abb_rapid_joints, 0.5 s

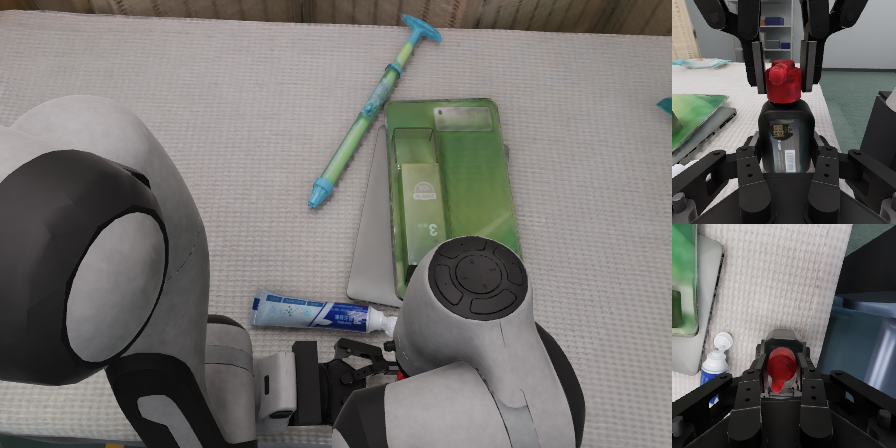R joints 14 -22 27 -169 20 147 54, 261 -57 117, -1 1 -100, -97 -24 1, 27. L joints -1 26 -14 -161 -116 107 144, 257 -48 45, 15 -95 -25, -99 -16 0, 45. Camera 103 26 840, 44 4 -90, 9 -100 0
T_ROB_R: MoveAbsJ [13.7,-21.9,27.5,-168.6,19.5,147.4,53.8], vmax, fine, tool0;
T_ROB_R: g_MoveTo 27.4;
T_ROB_L: MoveAbsJ [-1.3,25.9,-14.2,-161.4,-116.2,107.4,144.0], vmax, fine, tool0;
T_ROB_L: g_MoveTo 45.0;

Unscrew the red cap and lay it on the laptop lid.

T_ROB_R: MoveAbsJ [24.2,-19.2,14.9,-168.7,9.6,149.7,-7.3], vmax, fine, tool0;
T_ROB_R: g_MoveTo 0.0;
T_ROB_L: MoveAbsJ [-1.4,28.3,-13.5,-160.2,-116.6,107.7,145.3], vmax, fine, tool0;
T_ROB_L: g_MoveTo 4.9;
